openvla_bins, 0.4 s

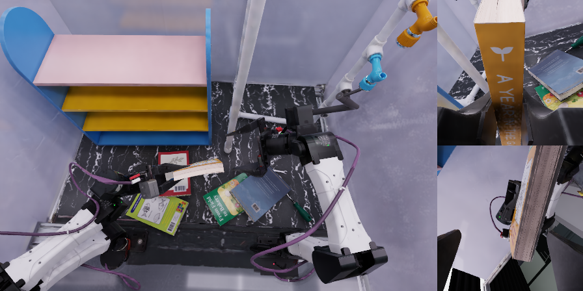R 45 16 624, -86 8 51, 20 96 19, 96. L -94 75 653, 98 -22 -1, 22 98 0, 22. Camera 903, 2 -44 -90

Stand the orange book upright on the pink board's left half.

137 122 129 126 127 137 247 93 112 104 114 120 98 0
